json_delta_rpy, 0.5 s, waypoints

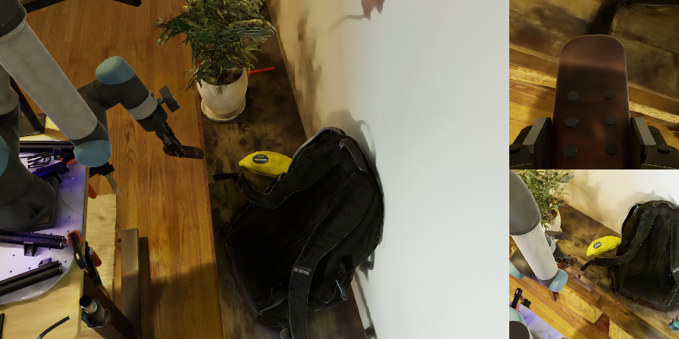R 390 125 462, 36 -16 -92, 22 -94 25, 41. Camera 469 -583 1333, 11 56 -82, 98 -20 0

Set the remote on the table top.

{"arm": {"position": {"x": 112.1, "y": 48.3, "z": -70.0}, "rotation": {"roll": 13.0, "pitch": -17.1, "yaw": -2.4}, "grip": 0.01}}
